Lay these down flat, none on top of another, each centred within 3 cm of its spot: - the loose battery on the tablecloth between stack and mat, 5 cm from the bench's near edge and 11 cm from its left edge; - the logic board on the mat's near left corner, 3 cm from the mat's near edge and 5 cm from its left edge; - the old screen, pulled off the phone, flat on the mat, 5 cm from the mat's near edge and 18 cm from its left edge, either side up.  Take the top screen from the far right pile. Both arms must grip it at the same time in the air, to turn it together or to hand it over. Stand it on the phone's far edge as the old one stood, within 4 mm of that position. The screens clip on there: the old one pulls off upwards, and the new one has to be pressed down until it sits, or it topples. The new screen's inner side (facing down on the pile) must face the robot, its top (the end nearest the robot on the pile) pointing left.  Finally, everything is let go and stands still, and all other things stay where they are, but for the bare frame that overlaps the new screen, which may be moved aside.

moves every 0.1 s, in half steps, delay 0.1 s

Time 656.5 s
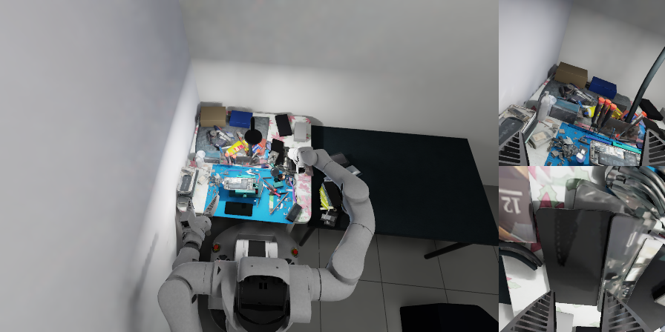C561 R570841458504583556400507497048e597740339 L454788371509535593595468503118e454749207

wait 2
R498504502500498500500
R496508504500496500500
R494506504
R492506503500496502500
R492510503500494502500
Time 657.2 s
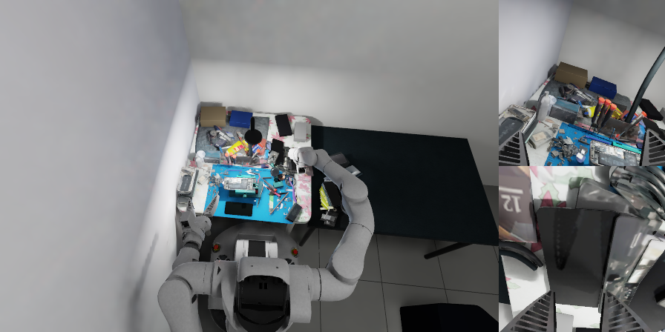C561 R570843459503582557400507495048e596741339 L454788371509535593595468503118e454749207

R494508502
R496506502
R496506500
R496506500
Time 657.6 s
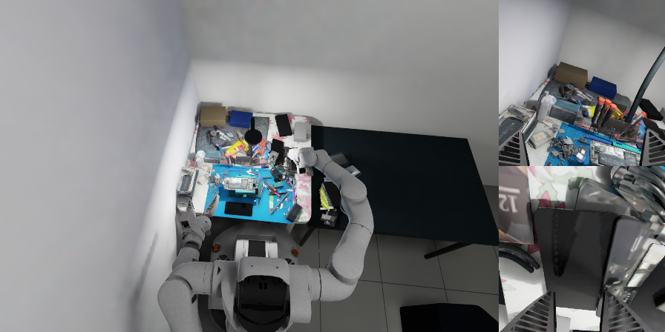C561 R570844459502582557400507494048e596741339 L454788371509535593595468503118e454749207

R494506500
R496506500
R500500500
R500500500
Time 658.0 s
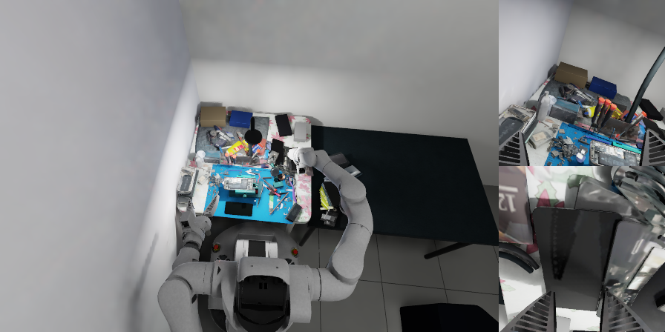C561 R569844460502582557400506494048e595741339 L454788371509535593595468503118e454749207

R500498500
R500496498
R498496498
R498500500
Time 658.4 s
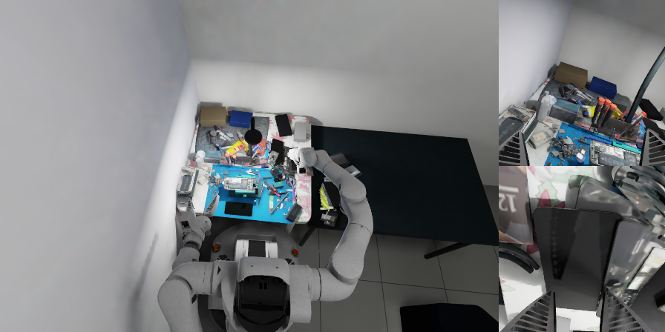C561 R569844459501582557400506493048e595741339 L454788371509535593595468503118e454749207

R498504502
R496504502500500500506
R492508501500500500506
R490510499500500500509
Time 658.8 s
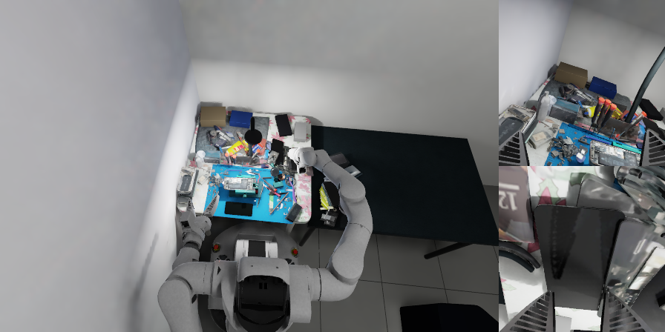C561 R570844460502582557400506494051e595742340 L454788371509535593595468503118e454749207

R490510495500500500507
R487510493498498500511
R485508493498498500508
R483508493498498500512
